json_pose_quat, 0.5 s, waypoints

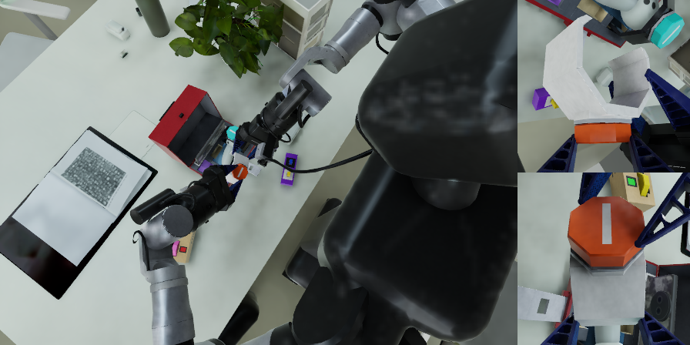R 356 -8 128, 25 64 -73, 82 26 51, 48. L 324 53 164, -2 -75 -66, 67 -50 55, 44. Camera 154 190 918, 15 -22 -96, -83 -56 0
{"right": {"position": [0.356, -0.008, 0.128], "rotation": [0.066, -0.489, -0.791, -0.362], "gripper": 0.048}, "left": {"position": [0.324, 0.053, 0.164], "rotation": [0.380, 0.853, 0.323, -0.156], "gripper": 0.044}}

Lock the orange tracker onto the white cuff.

{"right": {"position": [0.355, -0.006, 0.129], "rotation": [0.067, -0.488, -0.791, -0.363], "gripper": 0.004}, "left": {"position": [0.325, 0.053, 0.164], "rotation": [0.381, 0.853, 0.322, -0.155], "gripper": 0.060}}
